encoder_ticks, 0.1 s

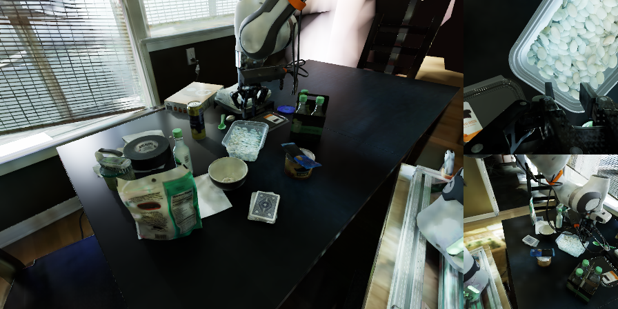R joints -28 28 18 -113 -14 140 32, 605 -119 116, 1 -2 -100, 54 84 -1, 34. Camera 192 502 480, 51 -63 -59, -79 -61 -4
1729,2371,2249,763,1883,3638,2416,34

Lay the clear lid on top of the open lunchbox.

1697,2417,2259,833,1881,3602,2305,34
